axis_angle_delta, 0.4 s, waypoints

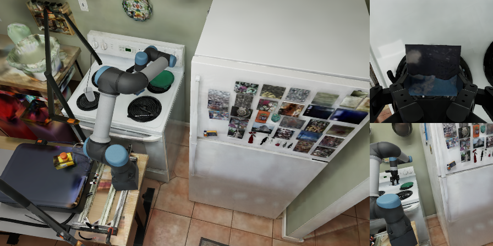R 87 538 145, -20 -2 -98, 63 76 -15, 72. Camera 326 -713 1481, 4 58 -81, 100 -6 0

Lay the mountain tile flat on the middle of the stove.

position: -9.4 11.2 -9.0; rotation: 0.14 -0.34 0.93 27.5; gripper: 6.0
